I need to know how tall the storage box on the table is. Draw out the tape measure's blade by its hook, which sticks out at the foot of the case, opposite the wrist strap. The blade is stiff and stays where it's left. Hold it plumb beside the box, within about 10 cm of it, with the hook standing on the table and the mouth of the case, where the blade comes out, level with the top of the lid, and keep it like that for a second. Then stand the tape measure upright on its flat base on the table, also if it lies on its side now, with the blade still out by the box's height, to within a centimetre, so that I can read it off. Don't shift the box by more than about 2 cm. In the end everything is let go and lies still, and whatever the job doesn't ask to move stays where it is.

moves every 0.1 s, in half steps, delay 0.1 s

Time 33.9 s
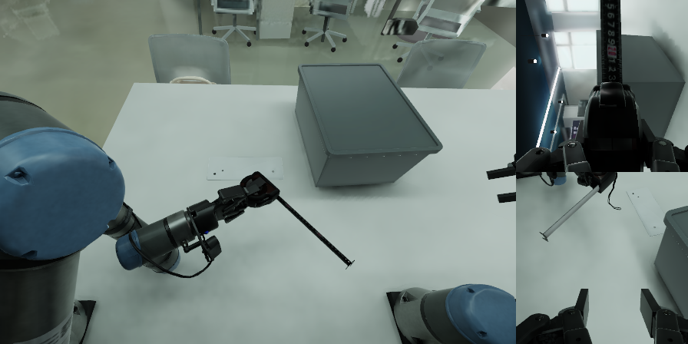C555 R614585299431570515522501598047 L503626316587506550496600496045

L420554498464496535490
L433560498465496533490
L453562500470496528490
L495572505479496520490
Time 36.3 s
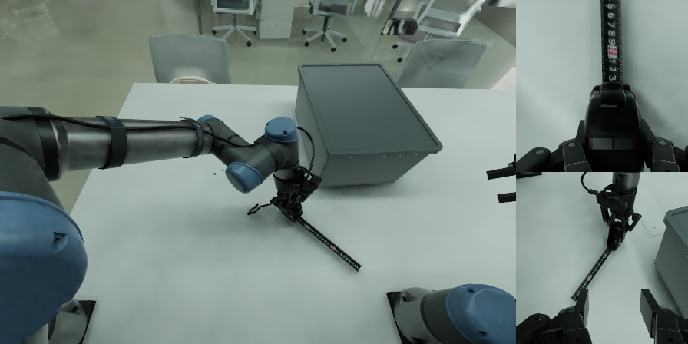C555 R614585299431570515522501598047 L533667326522596485432505427045

L508512501
L502508500
L502504500
hold
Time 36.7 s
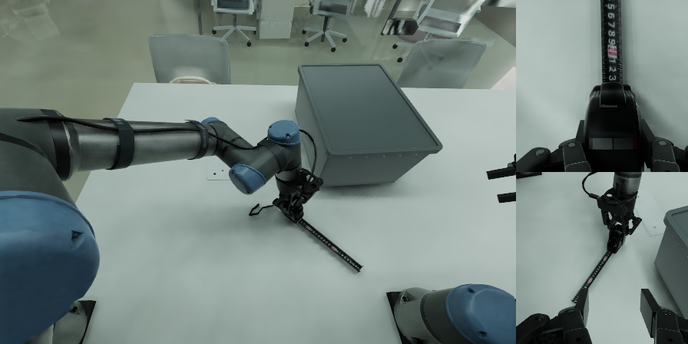C555 R614585299431570515522501598047 L534669326522596485432504427045

hold
hold
hold
hold
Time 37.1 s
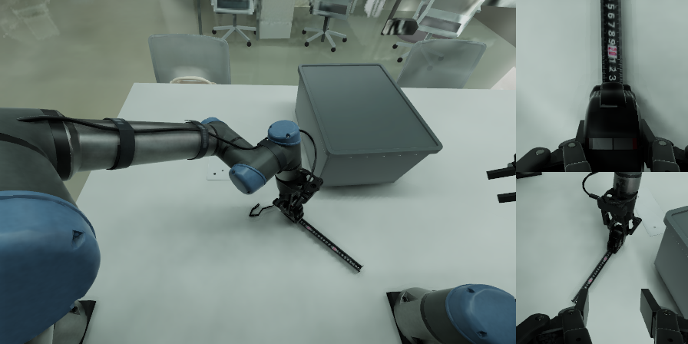C555 R614585299431570515522501598047 L535669326522596485432504427045

hold
hold
hold
hold
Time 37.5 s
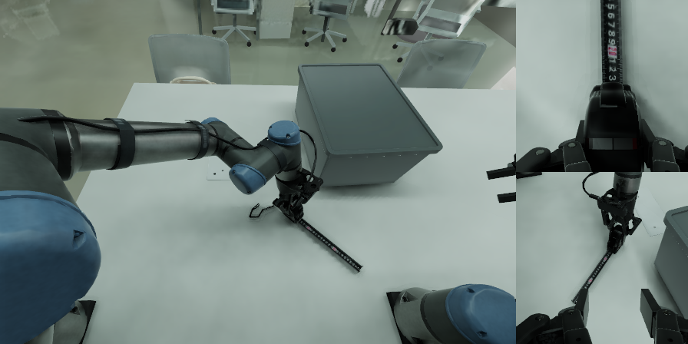C555 R614585299431570515522501598047 L535669326522597485432504427045

hold
hold
hold
hold
L498500500500500500540
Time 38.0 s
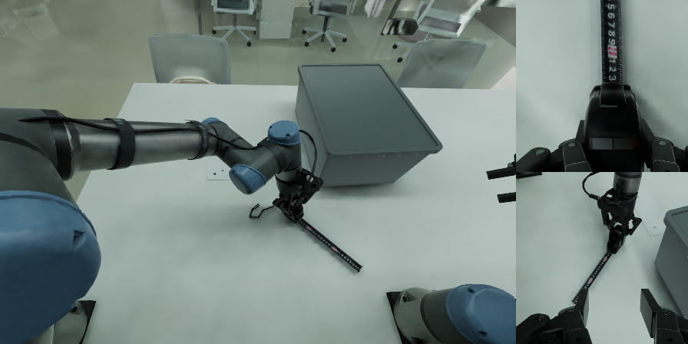C555 R614585299431570515522501598047 L535669326522597485432504427045

L498500500500500500540
L498500500500500500540
L500500500500500500532
L496488503500500500520
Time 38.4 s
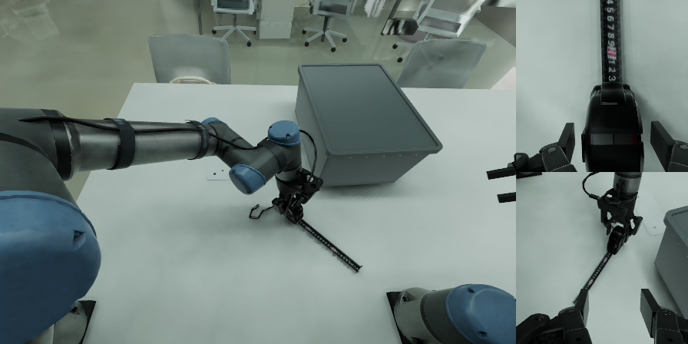C555 R614585299431570515522501598047 L534669326522597485432504427074

L494478503500500500508
L489450508
L488430512
L482396515
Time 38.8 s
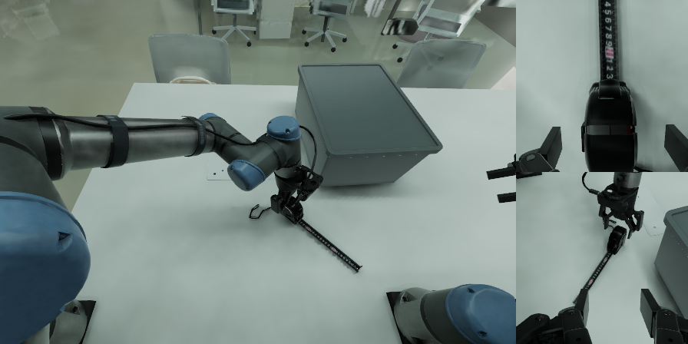C555 R614585299431570515522501598047 L533664326521597485432504427088

L482378513
L484372513
L490382510
L493412507
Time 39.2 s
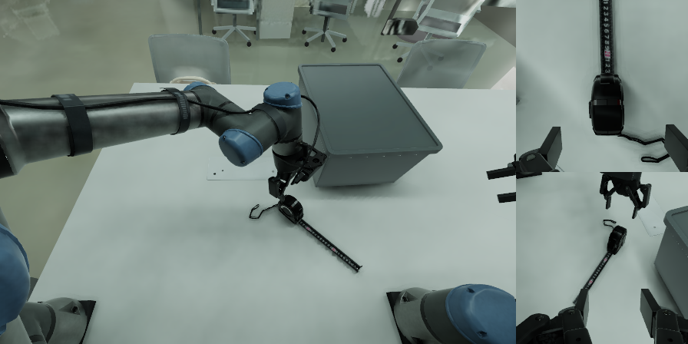C555 R614585299431570515522501598047 L530643328521597485432504427088

L495436505
L496470503
L500484502
hold
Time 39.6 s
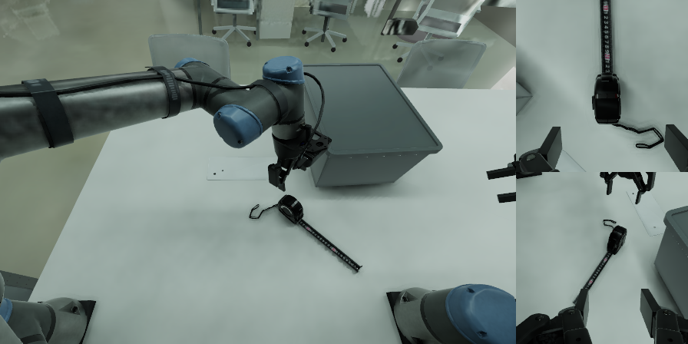C555 R614585299431570515522501598047 L529633329521597485432504427088

hold
hold
hold
hold
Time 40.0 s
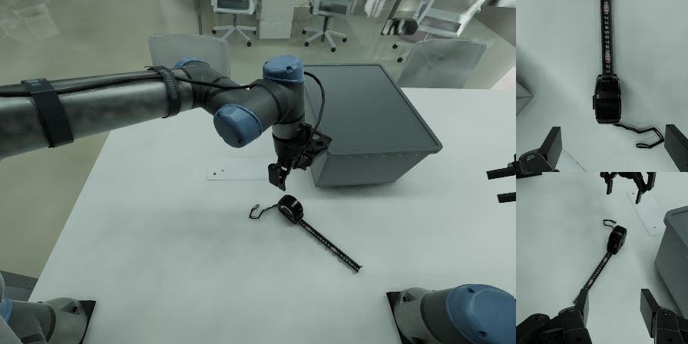C555 R614585299431570515522501598047 L529632329521597485432504427088

hold
hold
hold
hold
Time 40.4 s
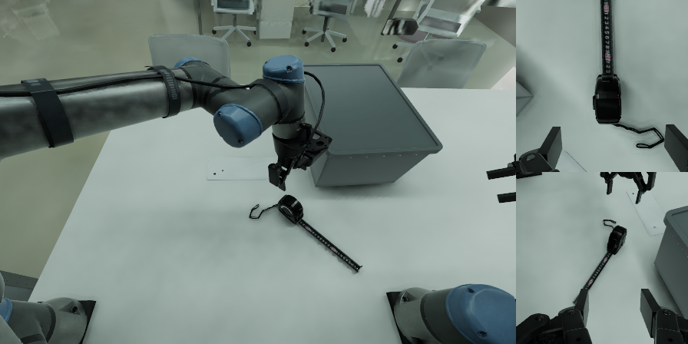C555 R614585299431570515522501598047 L529632329521597485432504427088

hold
hold
hold
hold
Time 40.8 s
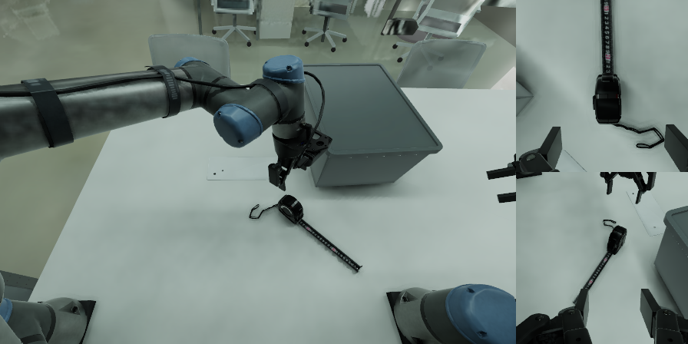C555 R614585299431570515522501598047 L529632329522597485432504427088

done
